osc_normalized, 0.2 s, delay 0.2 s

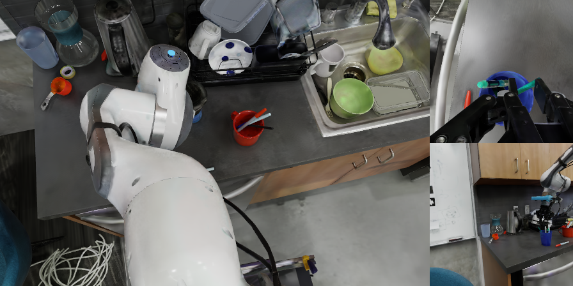R 442 109 157, -1 34 -94, 99 16 5, 27. Camera 99 -11 932, 36 -8 -93, -20 -98 1

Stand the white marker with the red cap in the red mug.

[-0.093, -0.161, 0.013, 0.020, 0.015, -0.024, 0.23]
